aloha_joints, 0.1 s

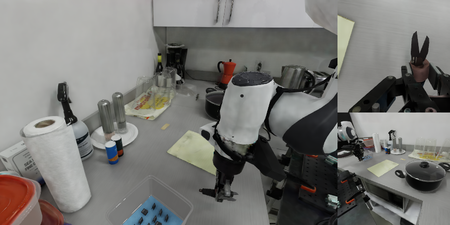R joints 27 19 13 -144 -20 163 30, 339 315 71, 2 1 -100, -48 88 -1, 28. Camera 259 645 495, 56 -69 -47, -77 -63 1
[0.464, 0.340, 0.223, -2.519, -0.349, 2.852, 0.516, 0.32]

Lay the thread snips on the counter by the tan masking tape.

[0.318, 0.343, 0.278, -2.479, -0.314, 2.788, 0.233, 0.00]
